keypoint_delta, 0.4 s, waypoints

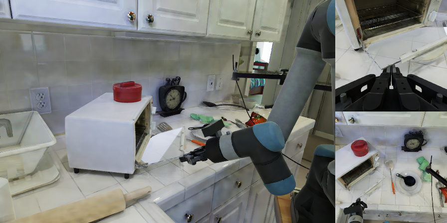R 77 363 643, -68 54 50, 59 0 81, 1. Camera 441, 2 30 95, 100 -5 0

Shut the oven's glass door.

R489474502501499503496499496
